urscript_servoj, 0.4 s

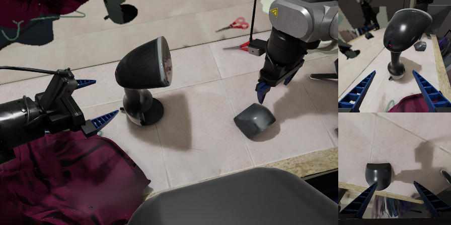R joints 71 -151 -58 -70 58 -77 81, 388 -381 97, -21 -9 -97, 39 -92 0, 101. L joints -28 45 1 -108 -88 -70 -51, 435 100 197, 36 -82 -44, -92 -40 0, 101. Camera 130 6 741, 38 -10 -92, -24 -97 0
servoj([1.2466, -2.6394, -1.0172, -1.2286, 1.0196, -1.3449, 1.4100]) # right
rq_move(0) # right
servoj([-0.4936, 0.7799, 0.0098, -1.8924, -1.5285, -1.2221, -0.8986]) # left
rq_move(0) # left

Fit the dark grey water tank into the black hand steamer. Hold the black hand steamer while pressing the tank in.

servoj([1.1201, -2.5826, -1.0065, -1.5264, 1.0515, -1.3202, 1.6520]) # right
